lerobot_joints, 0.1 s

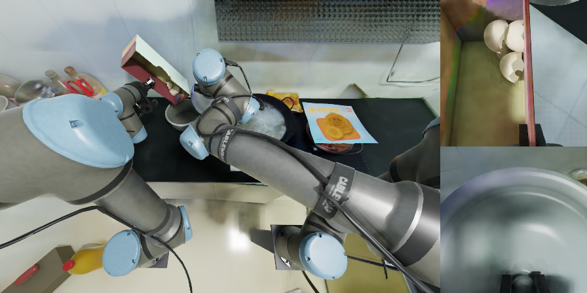R joints -37 -98 -100 -47 64 57, 576 48 296, 58 2 -81, -13 -98 -12, 22. L joints -64 -108 -121 19 63 156, 689 352 252, 88 -8 -47, -23 80 -55, 6. Camera 79 7 773, 46 1 -89, 1 -100 0
{"right_j1.pos": -36.8, "right_j2.pos": -98.5, "right_j3.pos": -100.1, "right_j4.pos": -47.1, "right_j5.pos": 64.4, "right_j6.pos": 56.5, "right_grip.pos": 25, "left_j1.pos": -63.6, "left_j2.pos": -108.2, "left_j3.pos": -121.0, "left_j4.pos": 18.7, "left_j5.pos": 62.6, "left_j6.pos": 156.2, "left_grip.pos": 6}

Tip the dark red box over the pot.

{"right_j1.pos": -36.8, "right_j2.pos": -98.5, "right_j3.pos": -100.1, "right_j4.pos": -47.1, "right_j5.pos": 64.4, "right_j6.pos": 56.5, "right_grip.pos": 0, "left_j1.pos": -62.7, "left_j2.pos": -112.8, "left_j3.pos": -123.8, "left_j4.pos": 33.6, "left_j5.pos": 59.6, "left_j6.pos": 157.1, "left_grip.pos": 0}
